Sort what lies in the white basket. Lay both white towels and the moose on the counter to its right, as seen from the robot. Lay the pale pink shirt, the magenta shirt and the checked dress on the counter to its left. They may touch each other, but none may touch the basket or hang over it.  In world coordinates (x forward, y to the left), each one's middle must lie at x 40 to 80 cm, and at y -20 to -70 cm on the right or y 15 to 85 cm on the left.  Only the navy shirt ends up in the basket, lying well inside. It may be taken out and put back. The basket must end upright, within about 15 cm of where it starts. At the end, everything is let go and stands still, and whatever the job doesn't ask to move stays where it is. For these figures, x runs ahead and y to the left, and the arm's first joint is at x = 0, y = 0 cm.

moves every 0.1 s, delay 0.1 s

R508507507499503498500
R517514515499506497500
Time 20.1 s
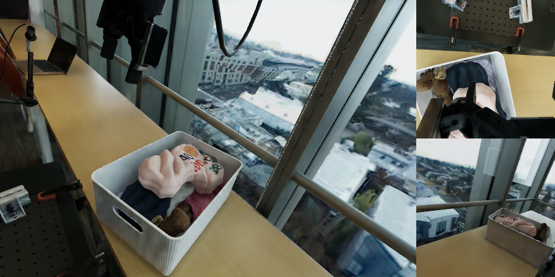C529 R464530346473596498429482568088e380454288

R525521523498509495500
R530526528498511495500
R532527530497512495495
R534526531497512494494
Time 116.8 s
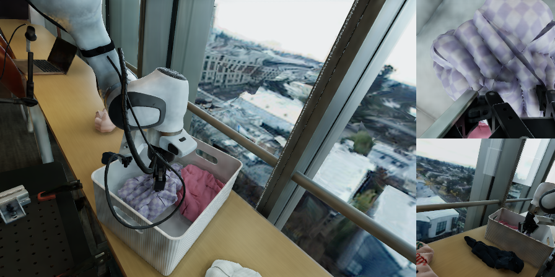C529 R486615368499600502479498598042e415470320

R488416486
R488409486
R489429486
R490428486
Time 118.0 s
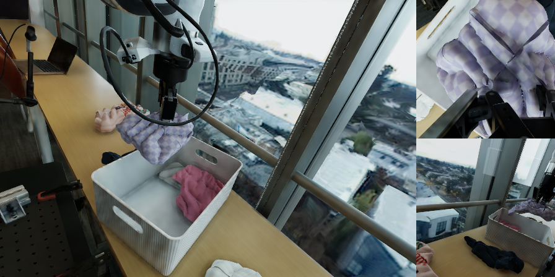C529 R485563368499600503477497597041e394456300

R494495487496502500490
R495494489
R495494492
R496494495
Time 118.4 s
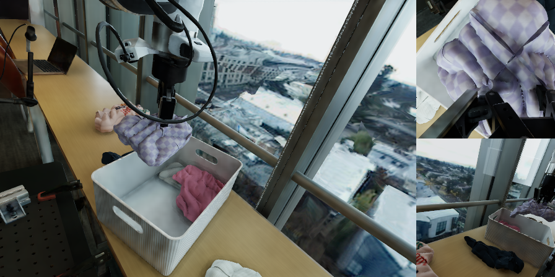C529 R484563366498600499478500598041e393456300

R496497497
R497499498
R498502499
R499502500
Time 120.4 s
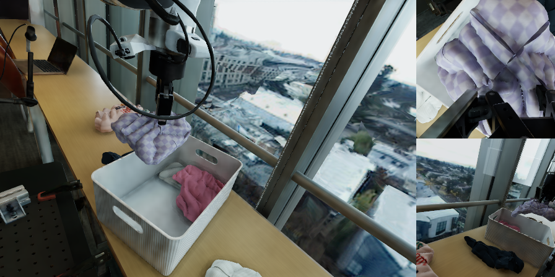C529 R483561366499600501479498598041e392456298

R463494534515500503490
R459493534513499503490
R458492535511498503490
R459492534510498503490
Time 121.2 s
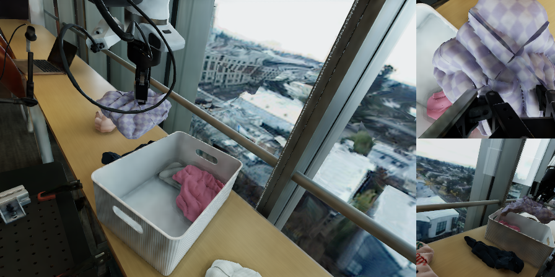C529 R465559387495597522479478595041e386455296

R460501534506501503490
R461505534505501502490
R462507534505501502490
R463510534504501502490
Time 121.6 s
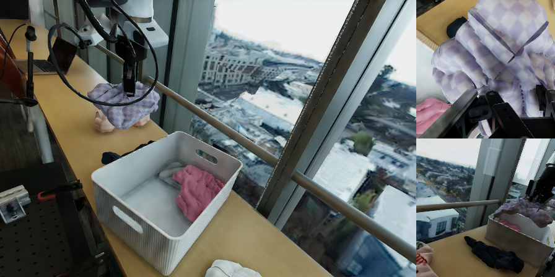C529 R454559398493596526479473594041e385455297

R464513534504501502490
R466516535504502502490
R467518535504502502490
R467520535503502503490
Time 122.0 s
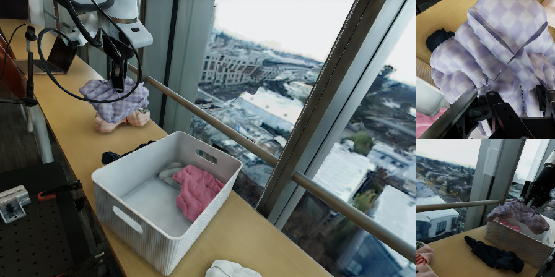C529 R444561408493595530478470593041e384455299

R467520535503501503490
R468521536503501502490
R468521537503502502490
R468521537503502502490
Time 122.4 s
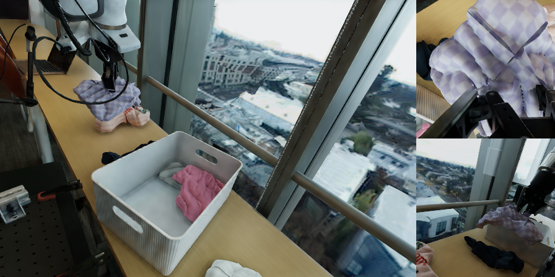C529 R434566418493594532478467592041e385456304

R468522538503502502490
R469522538503502502490
R469522539503502503490
R470522540503501503490
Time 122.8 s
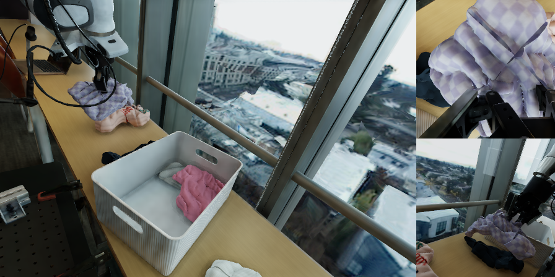C529 R424572427493594535478465591041e386457310

R470522541503501503490
R470522542502501503490
R470523542502502503490
R470523542502502502490
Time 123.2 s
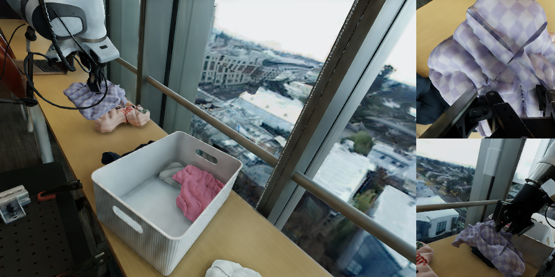C529 R415578436492593537478462590041e387460317

R471524542502502502490
R471525541502501501490
R472526541
R472526541502501501490
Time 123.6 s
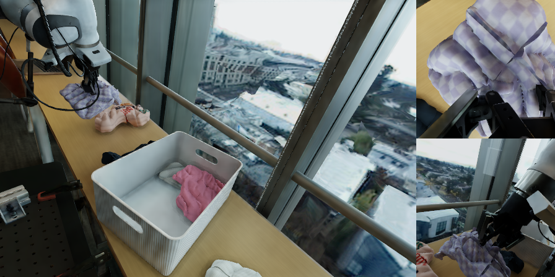C529 R406583446492592539479460589041e388464326

R472526542
R473527541502501502490
R473527541
R475528541502501501490
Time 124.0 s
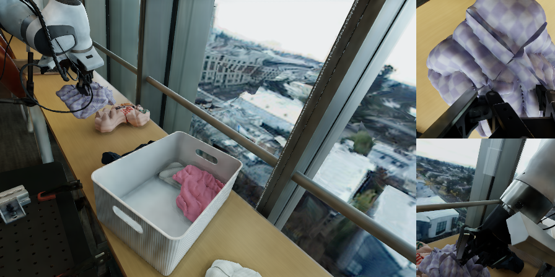C529 R396590456491591541479458588041e388469335

R475528541
R475529541502502500490
R475529541
R475530541502502500490
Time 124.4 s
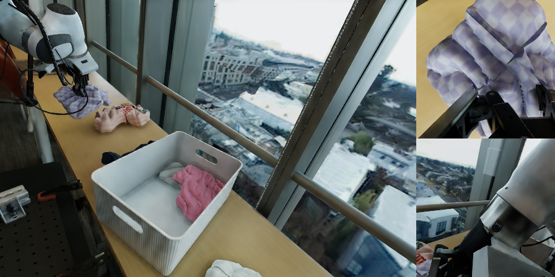C529 R387596465491590542479457588041e385475343

R476530541
R476531541502501500490
R477532541502501500490
R478534541503501500490
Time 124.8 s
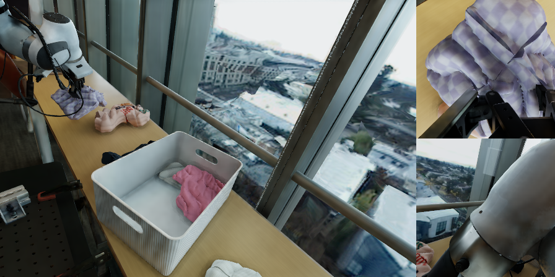C529 R378603474491589544479455587041e382483351

R500500500500500500490
R500500500
R506497494
R507497493
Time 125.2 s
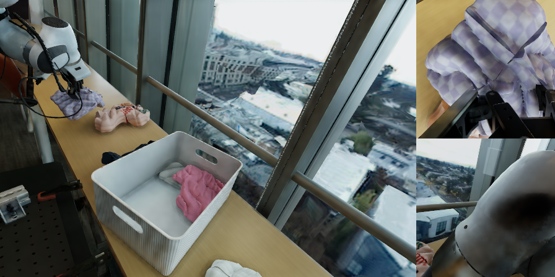C529 R375605477491589545478454586041e380486354

R506498493
R505499493
R505499493
R505499493
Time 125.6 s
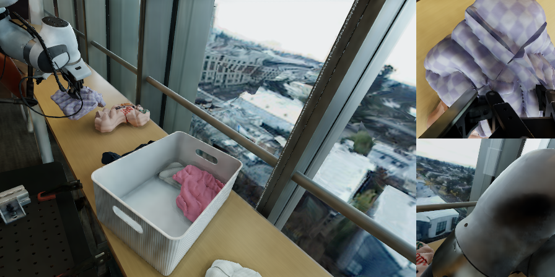C529 R376605478491589545478454586041e380486354

R505499493
R503499494
R501499495
R499499497
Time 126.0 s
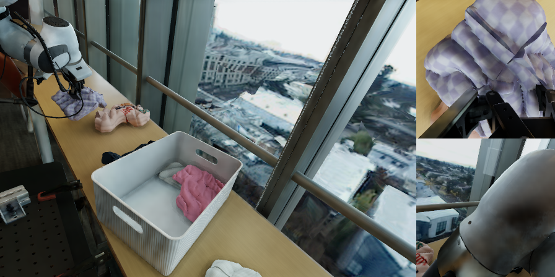C529 R377605476491589545479455587041e381485353

R498500499
hold
hold
hold
R505502505497496506514
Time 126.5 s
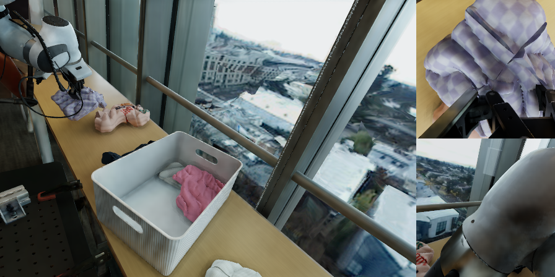C529 R377605476491589544479455587041e382485353

R512503508494493511509
R516508517492491515509
R520515528493490517500
R509529535496491515500
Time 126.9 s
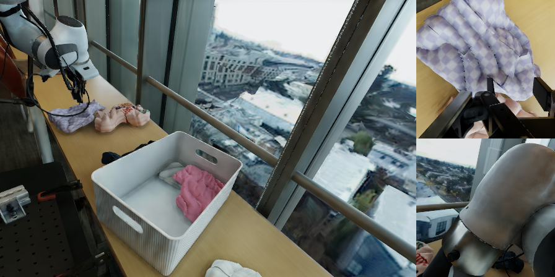C529 R380604474481591537476460588050e388486353

R497542539499493513500
R491540534500496509500
R486540532501497507500
R487535529501498505500
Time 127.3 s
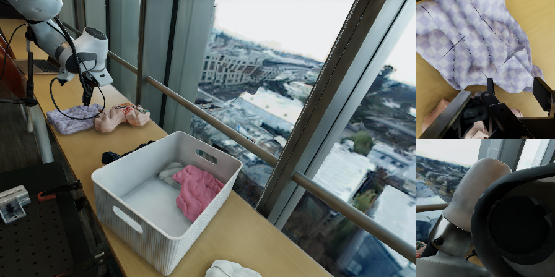C529 R381611480469590531473460588050e396495357

R489531527502498504500
R493524523502499503500
R494523520
R495522518
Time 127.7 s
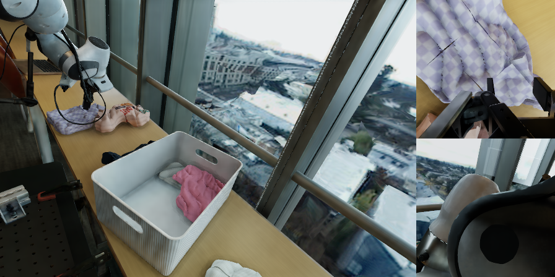C529 R378617484466589531472459587050e396503361

R495521517
R495521517501500502500
R496521516
R497520515
